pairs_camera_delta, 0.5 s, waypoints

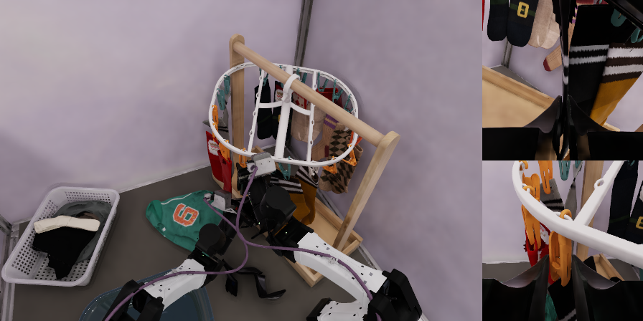R 6 10 849, -33 -82 48, 94 -25 22, 22. L 45 108 917, 51 -81 30, 69 18 -70, 4. Camera 1013, -1 -67 -74

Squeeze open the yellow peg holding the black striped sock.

R: position x=+2 y=+0 z=+2 rotation rx=-0.1 ry=+0.8 rz=+0.3 grip=-16 | L: position x=+0 y=+2 z=+4 rotation rx=-0.5 ry=-0.4 rz=+0.1 grip=-4
